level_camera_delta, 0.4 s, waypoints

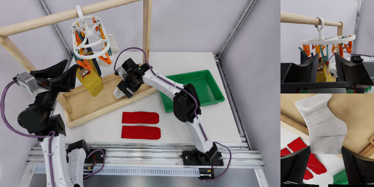R -61 774 480, -39 89 22, 54 3 84, 78. L -254 395 355, 42 -53 74, 87 0 -49, 39. Camera 864, -1 86 52, 100 1 0

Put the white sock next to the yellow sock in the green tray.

R506418492512494513495 L500500500500500500500
